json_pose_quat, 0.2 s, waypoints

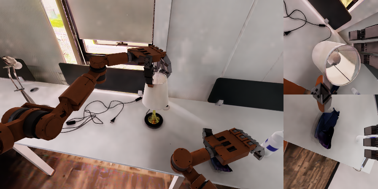R 419 -406 107, 0 -1 -100, 56 83 -1, 114, tips -129 -32 146, -225 -161 109, -202 -193 106, -175 -219 94. L 679 -62 372, -23 9 -97, 94 -23 -24, 80, tips -128 41 142, -187 154 121, -156 178 123, -114 187 116. Base. Camera 85 0 786, 75 0 -66, 0 -100 0
{"right": {"position": [0.419, -0.406, 0.107], "rotation": [0.001, 0.292, 0.956, -0.004], "gripper": 0.114, "thumb": [-0.129, -0.032, 0.146], "index": [-0.225, -0.161, 0.109], "middle": [-0.202, -0.193, 0.106], "ring": [-0.175, -0.219, 0.094]}, "left": {"position": [0.679, -0.062, 0.372], "rotation": [0.106, -0.781, -0.613, 0.061], "gripper": 0.080, "thumb": [-0.128, 0.041, 0.142], "index": [-0.187, 0.154, 0.121], "middle": [-0.156, 0.178, 0.123], "ring": [-0.114, 0.187, 0.116]}, "base": [0.000, 0.000, 0.000]}

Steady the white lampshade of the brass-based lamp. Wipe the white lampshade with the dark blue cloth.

{"right": {"position": [0.417, -0.405, 0.080], "rotation": [0.002, 0.287, 0.958, -0.004], "ring": [-0.174, -0.219, 0.094]}, "left": {"rotation": [0.105, -0.781, -0.613, 0.060], "gripper": 0.079, "thumb": [-0.128, 0.041, 0.143], "index": [-0.188, 0.155, 0.121], "middle": [-0.156, 0.178, 0.124]}}
